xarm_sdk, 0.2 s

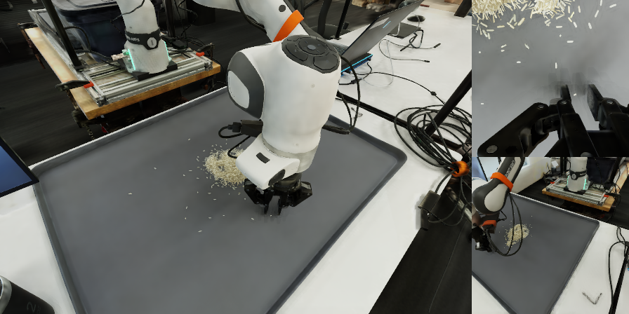R 777 -102 11, 1 1 -100, 71 71 1, 24. Camera 924 -352 454, -52 47 -72, 65 76 3
arm.set_servo_cartesian([776.5, -101.6, 11.4, 179.3, -0.2, 134.9])
arm.set_gripper_position(231)

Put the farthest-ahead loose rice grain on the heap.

arm.set_servo_cartesian([778.7, -103.8, 6.9, 180.3, 0.0, 135.4])
arm.set_gripper_position(234)
